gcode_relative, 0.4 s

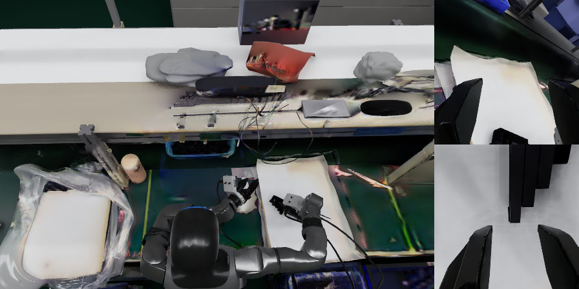R 182 -388 57, -3 -3 -100, 84 -54 -1, 32. L 291 -183 178, 74 -64 -19, -36 -62 70, 49. Camera -96 -29 1101, 51 -3 -86, -4 -100 1

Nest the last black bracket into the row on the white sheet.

T1 G91 G1 X8.7 Y6.7 Z46.8 A1.8 B-2.2 C-2.8 S32.7
T2 G91 G1 X0.0 Y0.0 Z0.0 A0.0 B0.0 C0.0 S50.1
